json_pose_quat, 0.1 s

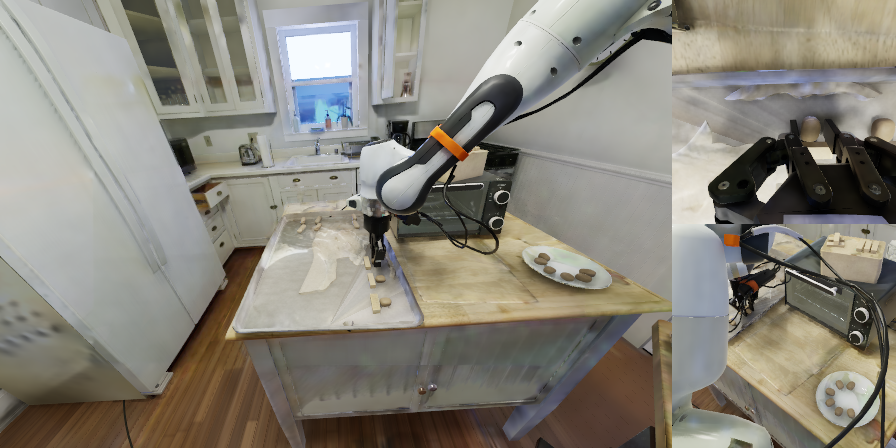R 639 82 20, 0 0 -100, -79 61 0, 33. Camera 298 483 428, 71 -53 -47, -63 -78 -7
{"arm": {"position": [0.639, 0.082, 0.020], "rotation": [0.002, 0.443, -0.896, 0.000], "gripper": 0.033}}

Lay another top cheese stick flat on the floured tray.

{"arm": {"position": [0.637, 0.081, 0.022], "rotation": [0.001, 0.443, -0.896, 0.001], "gripper": 0.066}}
